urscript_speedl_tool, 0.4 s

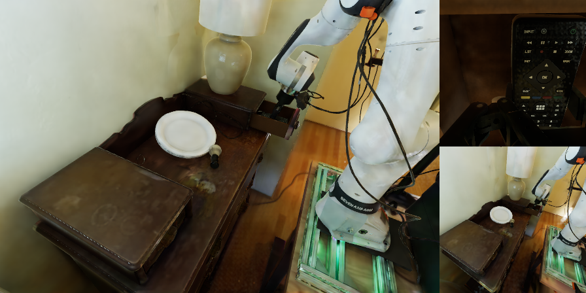R 321 568 931, -22 97 9, -44 -2 -90, 57. Camera 604, 6 64 77, 100 -9 0

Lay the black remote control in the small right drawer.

speedl(in_tool([0.000, 0.001, 0.002, -0.01, -0.01, 0.00]), a=5)
rq_move(46)
